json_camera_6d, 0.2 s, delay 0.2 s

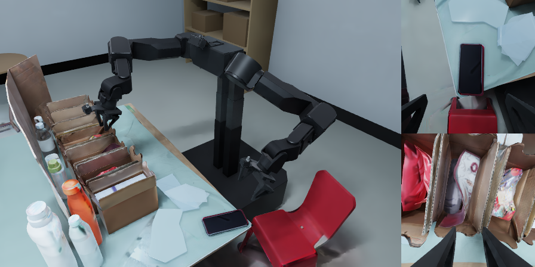R -392 -30 1130, -32 84 44, -72 -52 46, 33. L 168 196 995, -54 79 29, -33 -52 78, 99. Base. Camera 893, 0 -83 -56
{"right": {"position": [-0.392, -0.030, 1.130], "rotation": [-0.612, 0.171, -0.772, -0.723, -0.516, 0.459], "gripper": 0.033}, "left": {"position": [0.168, 0.196, 0.995], "rotation": [-0.771, -0.327, -0.546, -0.334, -0.523, 0.784], "gripper": 0.099}, "base": [0.000, 0.000, 0.000]}

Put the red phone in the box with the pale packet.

{"right": {"position": [-0.387, 0.017, 1.153], "rotation": [-0.564, 0.330, -0.757, -0.777, -0.522, 0.351], "gripper": 0.033}, "left": {"position": [0.166, 0.211, 1.008], "rotation": [-0.775, -0.331, -0.539, -0.322, -0.528, 0.786], "gripper": 0.099}, "base": [0.000, 0.000, 0.000]}
